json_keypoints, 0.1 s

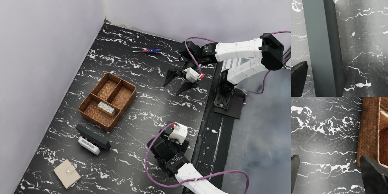R 254 -160 148, 27 90 -35, 83 -3 55, 74. L 198 84 100, 3 -76 -65, -99 6 -11, 75. Camera 193 420 1166, 14 -44 -89, -95 -31 0
{"right": {"points": [222.0, -267.4, 190.1, 215.2, -158.0, 122.5, 293.1, -161.3, 174.2]}, "left": {"points": [193.8, 175.7, 178.1, 150.2, 87.2, 94.9, 244.9, 81.8, 105.7]}}

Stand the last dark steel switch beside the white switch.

{"right": {"points": [216.2, -285.6, 204.8, 209.8, -170.7, 139.9, 305.6, -189.1, 192.3]}, "left": {"points": [206.3, 145.0, 181.9, 164.9, 56.6, 97.1, 261.0, 60.8, 100.5]}}
